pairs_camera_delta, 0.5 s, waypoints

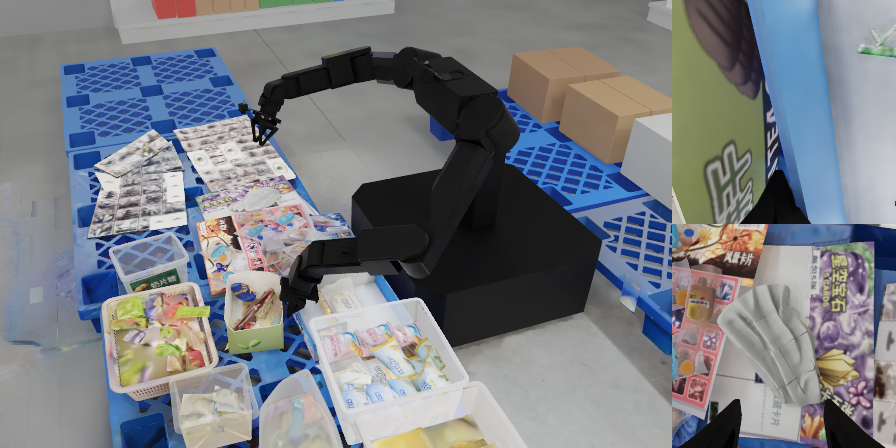R -257 -279 2246, -33 93 16, -49 -31 82, 47. L -126 240 1814, -35 79 50, 93 24 29, 0. Camera 1270, 0 -83 -56

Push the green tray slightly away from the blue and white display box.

R: position x=+0 y=+0 z=+0 rotation rx=+0.1 ry=+0.0 rz=+0.3 grip=+1 | L: position x=-40 y=-8 z=-8 rotation rx=-0.5 ry=-0.2 rz=+0.9
